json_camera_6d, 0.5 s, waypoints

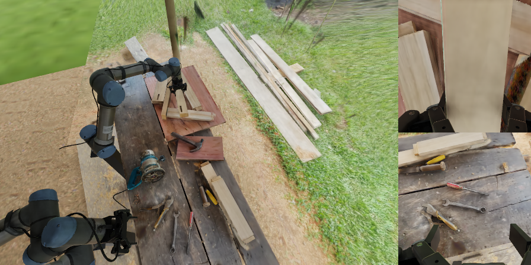R -257 399 751, 45 41 79, 17 83 -53, 87. L -163 -314 1519, 3 56 82, -97 21 -11, 62. Camera 1279, 0 -53 -85
{"right": {"position": [-0.257, 0.399, 0.751], "rotation": [0.874, -0.378, -0.306, 0.173, 0.829, -0.531], "gripper": 0.087}, "left": {"position": [-0.163, -0.314, 1.519], "rotation": [0.233, 0.799, -0.555, -0.972, 0.208, -0.108], "gripper": 0.062}}

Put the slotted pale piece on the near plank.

{"right": {"position": [-0.257, 0.399, 0.751], "rotation": [0.874, -0.378, -0.306, 0.173, 0.829, -0.531], "gripper": 0.087}, "left": {"position": [-0.280, -0.311, 1.453], "rotation": [0.291, 0.816, -0.500, -0.956, 0.271, -0.114], "gripper": 0.022}}
